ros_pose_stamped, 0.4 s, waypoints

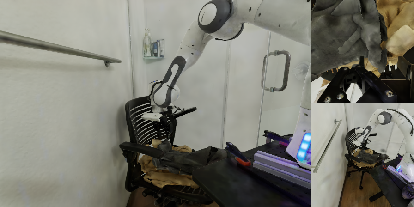R 606 177 -2, -5 -13 -99, 92 38 -9, 67. Camera -156 574 396, 89 -40 -21, -42 -91 -4
pose: {position: {x: 0.6064, y: 0.1765, z: -0.0019}, orientation: {x: 0.551, y: 0.832, z: -0.067, w: 0.016}}
gripper: {position: 0.0666}

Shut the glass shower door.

pose: {position: {x: 0.5704, y: 0.1256, z: 0.1459}, orientation: {x: 0.482, y: 0.876, z: -0.032, w: -0.002}}
gripper: {position: 0.0658}
